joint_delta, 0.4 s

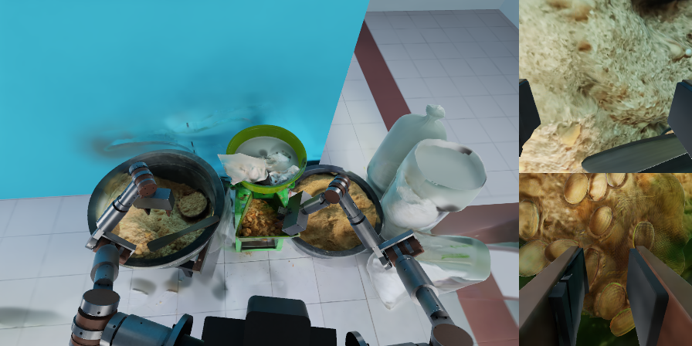R joints -37 80 60 -86 58 97 -23, 462 -24 634, 4 54 -84, 99 -16 -6, 22. L joints -126 -59 110 -115 -54 131 -54, 461 452 622, 0 1 -100, 2 -100 -1, 72. Camera -90 40 1741, 57 3 -82, 9 -100 3

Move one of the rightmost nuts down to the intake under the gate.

R495498498499496495498498
